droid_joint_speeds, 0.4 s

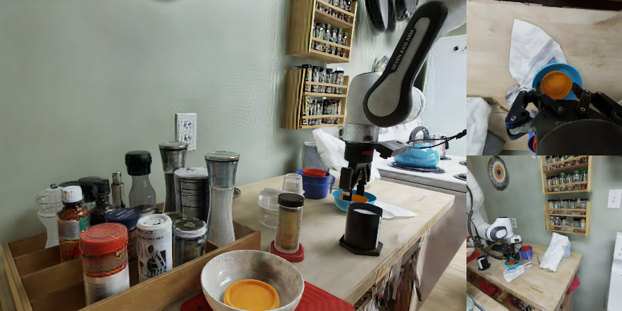R joints -4 3 6 -159 0 163 -2, 381 11 29, -1 0 -100, -4 100 0, 82. Camera 42 780 292, 73 -66 -19, -66 -75 3

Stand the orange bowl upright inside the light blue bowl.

[0.02, -0.39, 0.00, 0.00, 0.05, -0.39, -0.03, 0.00]
